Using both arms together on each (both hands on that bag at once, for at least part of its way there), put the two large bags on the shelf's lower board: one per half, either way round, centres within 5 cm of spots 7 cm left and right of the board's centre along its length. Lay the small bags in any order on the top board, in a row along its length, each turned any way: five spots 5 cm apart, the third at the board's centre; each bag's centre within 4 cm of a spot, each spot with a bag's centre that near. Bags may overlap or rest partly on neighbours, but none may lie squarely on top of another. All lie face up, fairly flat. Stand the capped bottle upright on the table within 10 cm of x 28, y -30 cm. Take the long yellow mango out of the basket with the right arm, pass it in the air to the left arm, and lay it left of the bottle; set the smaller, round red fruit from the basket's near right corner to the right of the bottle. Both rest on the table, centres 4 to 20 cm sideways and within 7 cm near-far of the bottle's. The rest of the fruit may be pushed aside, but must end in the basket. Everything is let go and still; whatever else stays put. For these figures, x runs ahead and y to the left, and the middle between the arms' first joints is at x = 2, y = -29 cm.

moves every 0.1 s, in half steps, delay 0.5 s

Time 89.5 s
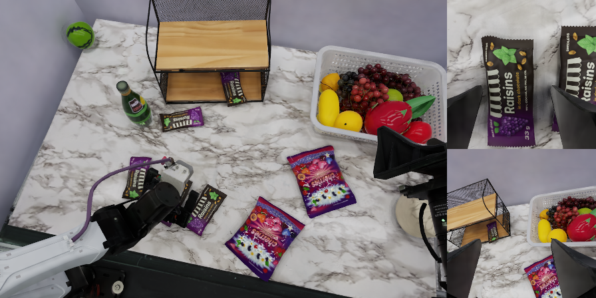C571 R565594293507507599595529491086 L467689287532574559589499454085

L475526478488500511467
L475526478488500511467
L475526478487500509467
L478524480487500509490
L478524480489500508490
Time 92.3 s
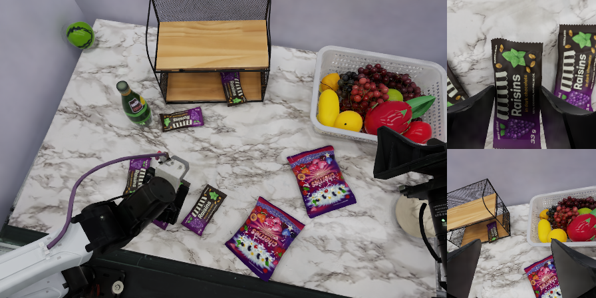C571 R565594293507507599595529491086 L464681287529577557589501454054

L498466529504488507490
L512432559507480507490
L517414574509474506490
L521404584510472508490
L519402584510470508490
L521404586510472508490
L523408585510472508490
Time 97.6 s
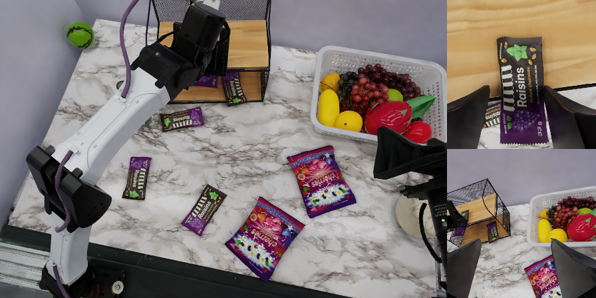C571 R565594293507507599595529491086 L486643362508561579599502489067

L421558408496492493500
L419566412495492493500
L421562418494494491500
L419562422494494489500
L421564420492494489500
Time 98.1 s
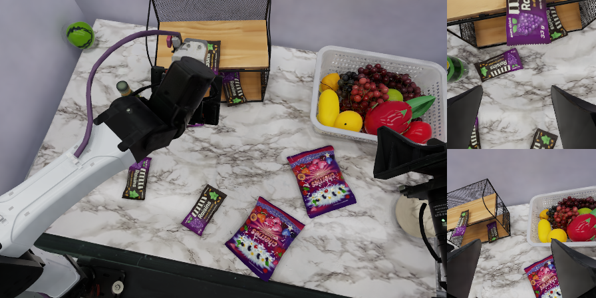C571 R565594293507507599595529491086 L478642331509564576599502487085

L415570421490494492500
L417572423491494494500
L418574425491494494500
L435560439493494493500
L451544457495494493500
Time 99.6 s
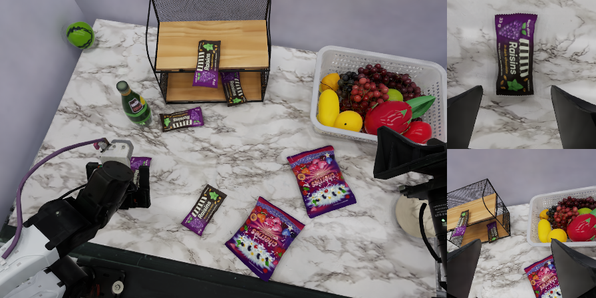C571 R565594293507507599595529491086 L438676292501577564600502495085

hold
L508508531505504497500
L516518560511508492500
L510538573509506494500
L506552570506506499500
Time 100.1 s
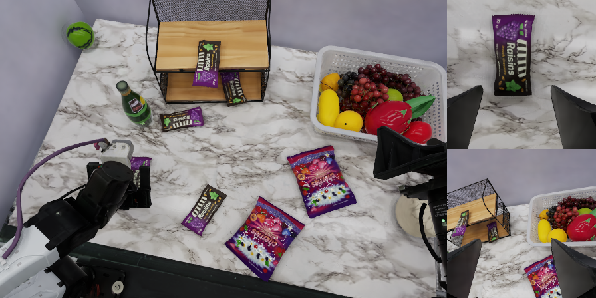C571 R565594293507507599595529491086 L439676292503577564600501495085

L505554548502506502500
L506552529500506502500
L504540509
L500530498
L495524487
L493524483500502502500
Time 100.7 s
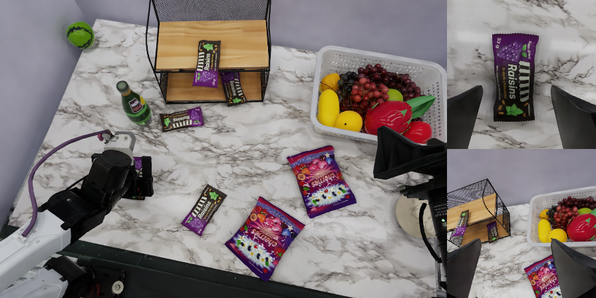C571 R565594293507507599595529491086 L438683301503576565600499496085

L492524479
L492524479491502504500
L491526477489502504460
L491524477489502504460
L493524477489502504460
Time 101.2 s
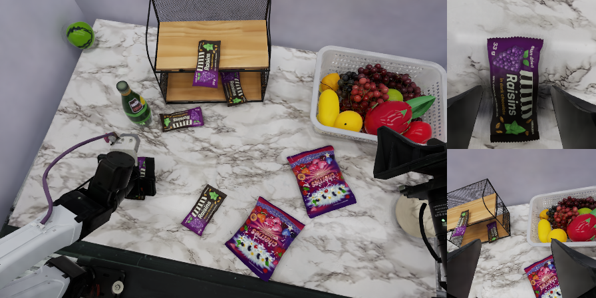C571 R565594293507507599595529491086 L438689302505575566600499494085

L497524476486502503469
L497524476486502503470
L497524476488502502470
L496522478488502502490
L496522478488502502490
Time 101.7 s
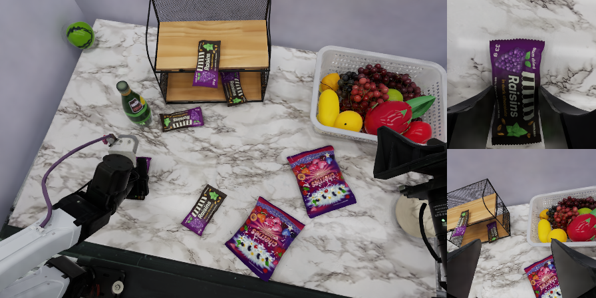C571 R565594293507507599595529491086 L437689302504573569600500494051

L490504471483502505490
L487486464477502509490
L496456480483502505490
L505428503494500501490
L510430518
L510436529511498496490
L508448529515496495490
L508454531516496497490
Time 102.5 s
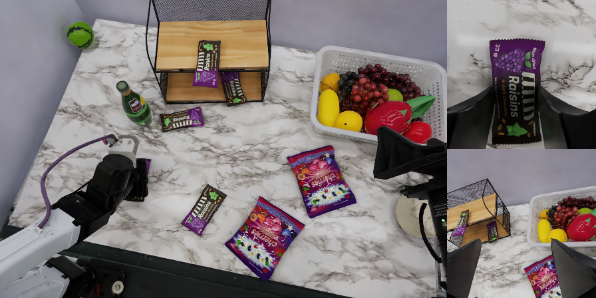C571 R565594293507507599595529491086 L437689300504576565600501493051

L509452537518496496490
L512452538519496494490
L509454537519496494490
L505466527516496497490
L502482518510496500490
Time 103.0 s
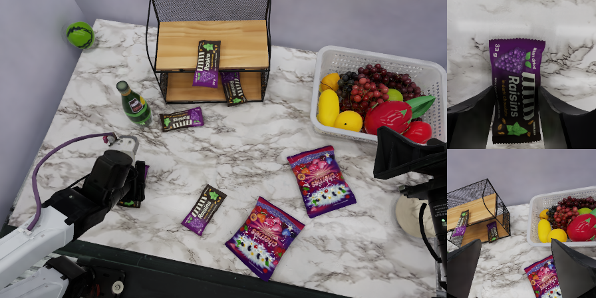C571 R565594293507507599595529491086 L436687296504582558600502491051

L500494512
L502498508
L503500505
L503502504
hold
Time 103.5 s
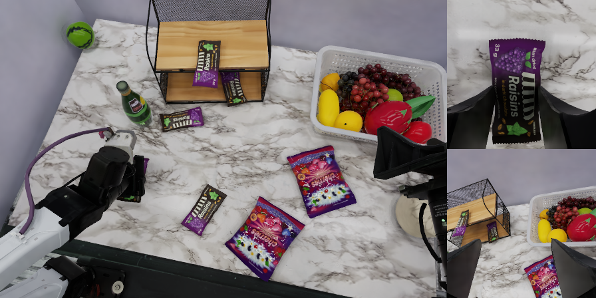C571 R565594293507507599595529491086 L438681300505578563600500492051

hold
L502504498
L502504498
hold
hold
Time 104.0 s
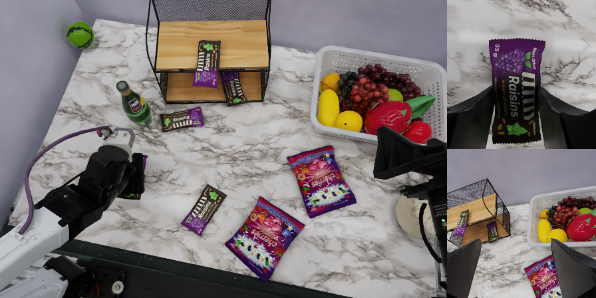C571 R565594293507507599595529491086 L437680301503576565600501494051

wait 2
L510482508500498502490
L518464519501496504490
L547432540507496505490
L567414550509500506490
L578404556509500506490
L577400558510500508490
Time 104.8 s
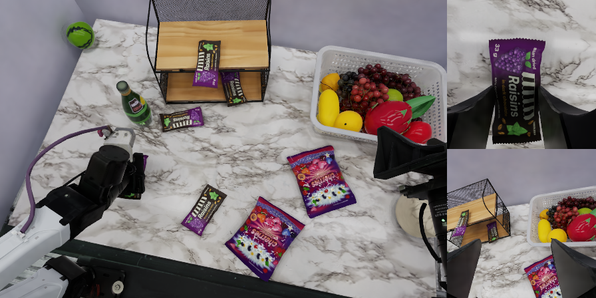C571 R565594293507507599595529491086 L437681301503576564600501494051

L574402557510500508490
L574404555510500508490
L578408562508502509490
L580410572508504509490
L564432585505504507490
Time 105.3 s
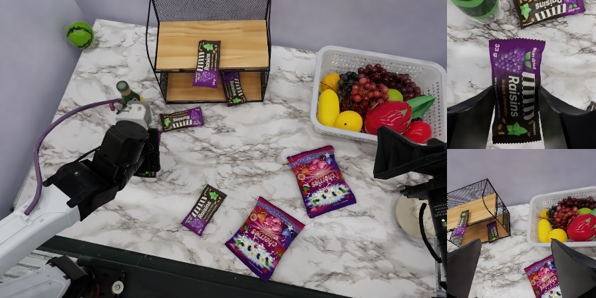C571 R565594293507507599595529491086 L452663314505570572600499493051

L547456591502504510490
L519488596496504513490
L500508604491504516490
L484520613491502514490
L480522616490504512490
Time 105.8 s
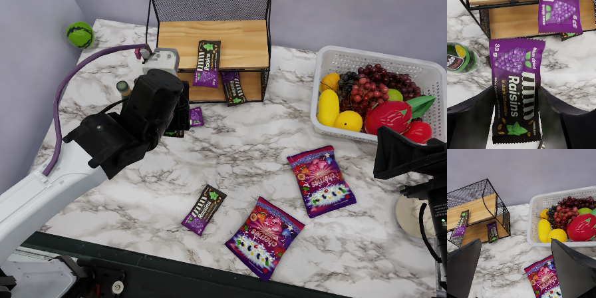C571 R565594293507507599595529491086 L471639332508560579600497492051

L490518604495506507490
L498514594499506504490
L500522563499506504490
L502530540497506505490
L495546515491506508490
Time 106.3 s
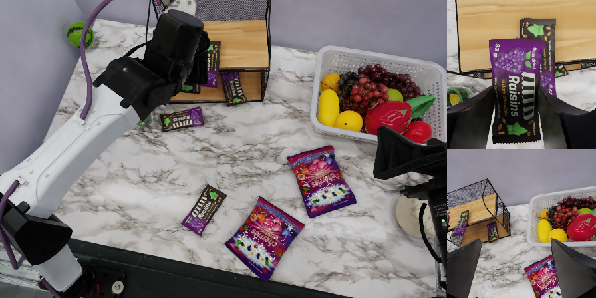C571 R565594293507507599595529491086 L478634355506558581600498494051

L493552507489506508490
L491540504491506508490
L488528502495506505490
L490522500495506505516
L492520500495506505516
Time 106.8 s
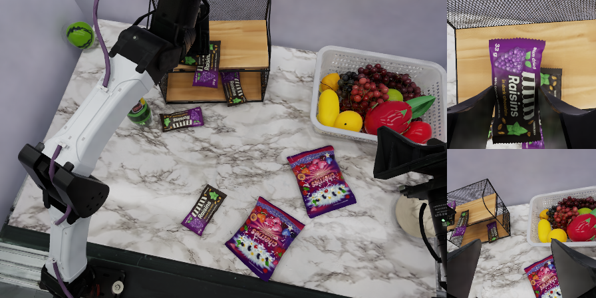C571 R565594293507507599595529491086 L479637373506556583600497494051

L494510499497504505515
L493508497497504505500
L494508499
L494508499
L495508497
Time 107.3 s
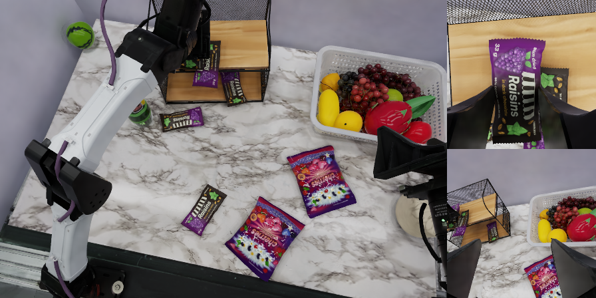C571 R565594293507507599595529491086 L478641373506558581600498494057

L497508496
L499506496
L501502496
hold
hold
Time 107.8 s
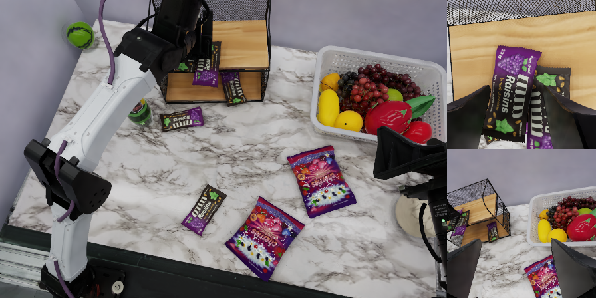C571 R565594293507507599595529491086 L478642374507559581600500492066

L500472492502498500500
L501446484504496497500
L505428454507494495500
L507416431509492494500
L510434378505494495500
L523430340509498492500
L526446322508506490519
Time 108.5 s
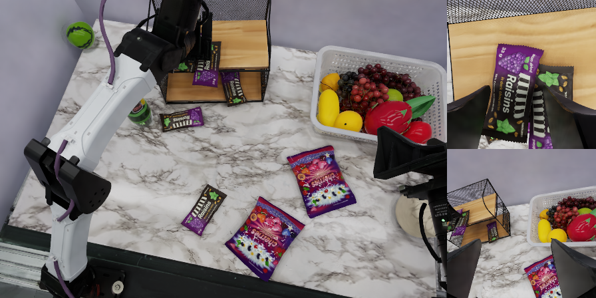C571 R565594293507507599595529491086 L477642373506560580600501492066

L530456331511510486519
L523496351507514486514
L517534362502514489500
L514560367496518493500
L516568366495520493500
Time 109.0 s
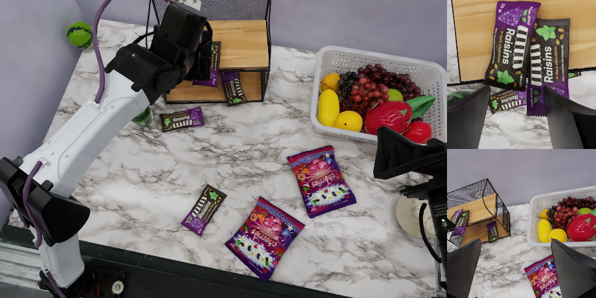C571 R565594293507507599595529491086 L477639354505564577599504491068

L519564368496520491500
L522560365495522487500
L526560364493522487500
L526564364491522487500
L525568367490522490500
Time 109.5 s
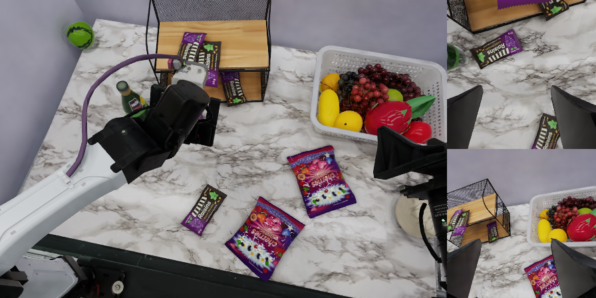C571 R565594293507507599595529491086 L478648321514568572597505477085

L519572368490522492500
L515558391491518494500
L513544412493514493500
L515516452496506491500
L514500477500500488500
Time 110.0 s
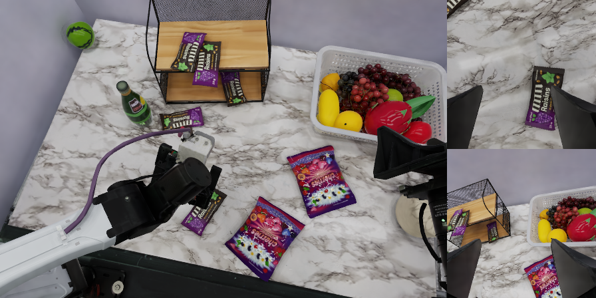C571 R565594293507507599595529491086 L479665292524574563591505459085

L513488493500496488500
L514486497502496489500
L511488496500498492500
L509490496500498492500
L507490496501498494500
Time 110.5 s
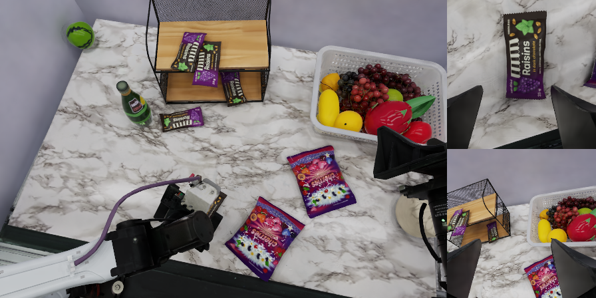C571 R565594293507507599595529491086 L479678274530578554585505447085

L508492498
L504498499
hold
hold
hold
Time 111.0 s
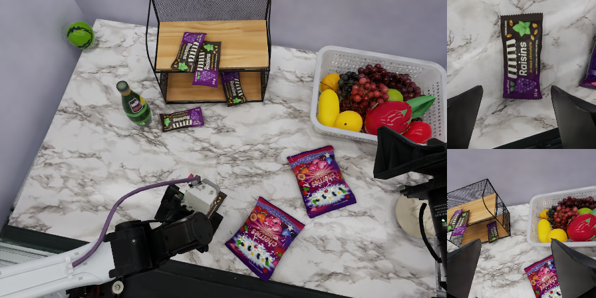C571 R565594293507507599595529491086 L480677273532577555585502448085

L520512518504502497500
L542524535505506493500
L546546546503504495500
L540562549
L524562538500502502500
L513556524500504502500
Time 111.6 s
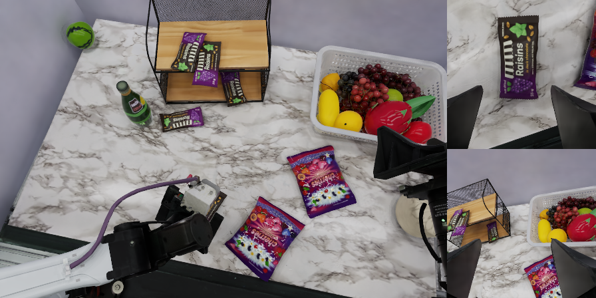C571 R565594293507507599595529491086 L481676273534576555585500448085

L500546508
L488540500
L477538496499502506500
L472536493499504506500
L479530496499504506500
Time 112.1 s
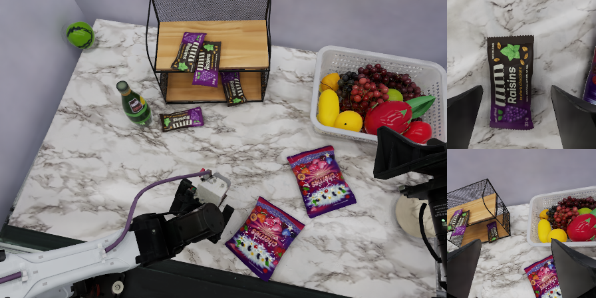C571 R565594293507507599595529491086 L487685279535575556585499448085

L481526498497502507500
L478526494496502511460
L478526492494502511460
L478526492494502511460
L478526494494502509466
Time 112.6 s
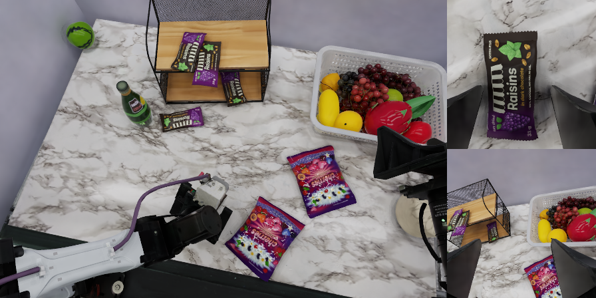C571 R565594293507507599595529491086 L486689279536574556585499448085

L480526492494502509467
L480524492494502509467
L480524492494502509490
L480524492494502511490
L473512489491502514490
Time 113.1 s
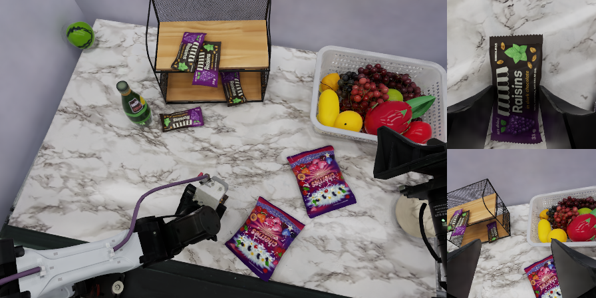C571 R565594293507507599595529491086 L486689279536573558585499448054

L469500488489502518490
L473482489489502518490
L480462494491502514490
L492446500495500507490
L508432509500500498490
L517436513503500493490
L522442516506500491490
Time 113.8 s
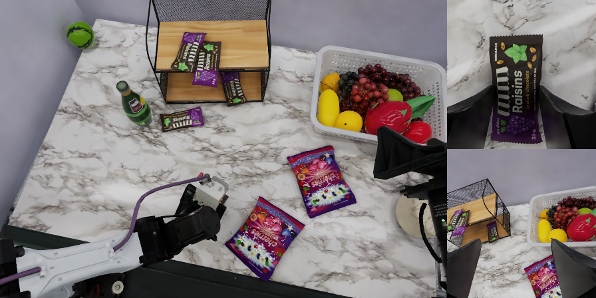C571 R565594293507507599595529491086 L486689279536574557585500447054

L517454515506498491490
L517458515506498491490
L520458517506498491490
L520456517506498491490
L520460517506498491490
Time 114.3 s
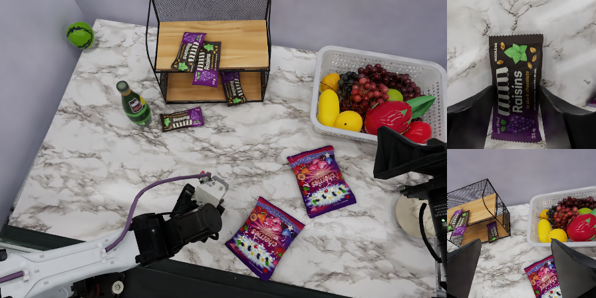C571 R565594293507507599595529491086 L483686277531579552584503446054

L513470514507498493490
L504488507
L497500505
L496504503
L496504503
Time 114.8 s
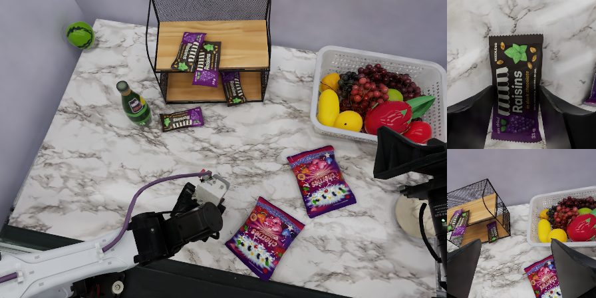C571 R565594293507507599595529491086 L485683277532579553584502446054

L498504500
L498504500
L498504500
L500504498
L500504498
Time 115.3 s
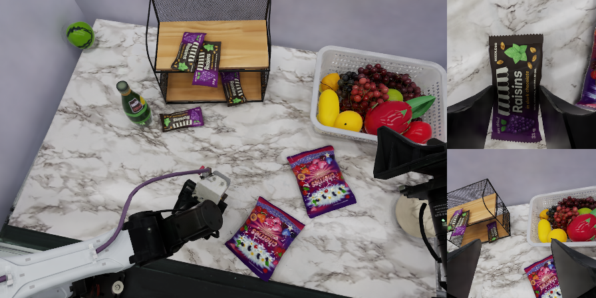C571 R565594293507507599595529491086 L486680279534576555585500447054

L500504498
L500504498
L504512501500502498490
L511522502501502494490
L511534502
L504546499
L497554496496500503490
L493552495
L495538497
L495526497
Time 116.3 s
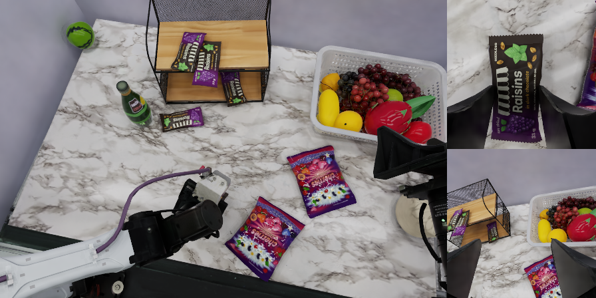C571 R565594293507507599595529491086 L486680279535575556585500447054

L500514498498500498519
L502512500498500498519
L498512498498500500518
L495512497
L495508495
